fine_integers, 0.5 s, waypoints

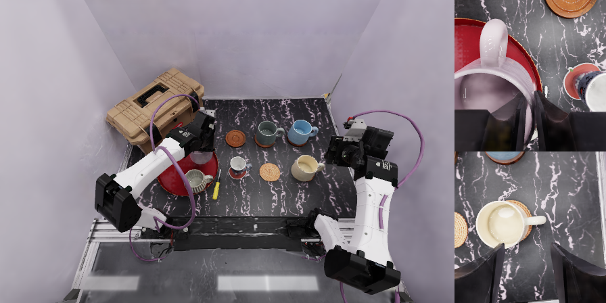R 229 -366 218, 73 -7 -68, -10 -99 -1, 51. L 313 115 166, 61 -17 -78, -16 -98 8, 7. Camera -126 23 852, 51 2 -86, 0 -100 -3
22866,-36557,21772,28466,-1503,12444,5058,31282,11512,16571,28367,-1933,9884,733

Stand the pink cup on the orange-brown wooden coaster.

22867,-36554,21772,28473,-1483,12446,5068,36072,4784,14814,25445,-9737,7971,0
